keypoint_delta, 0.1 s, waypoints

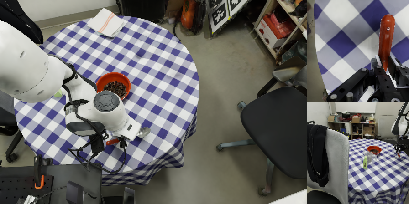R -129 885 283, 1 100 1, -32 0 95, 17. Camera 931, 0 89 46, 100 0 0

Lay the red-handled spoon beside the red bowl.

R494489494491500515502501484
